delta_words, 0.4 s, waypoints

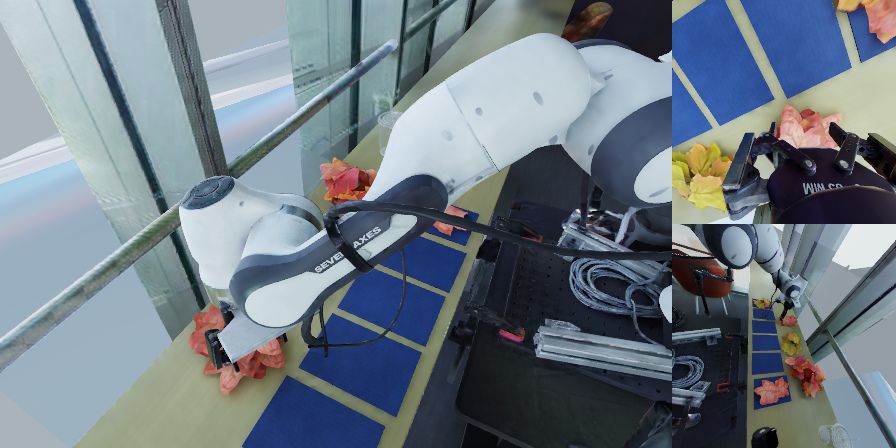R -132 638 356, 6 100 -8, -81 1 -59, 90. Camera 682, 0 68 73, 100 0 0

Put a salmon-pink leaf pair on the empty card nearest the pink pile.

R left 1 down 2 near 1 tipnear 1 tipleft 1
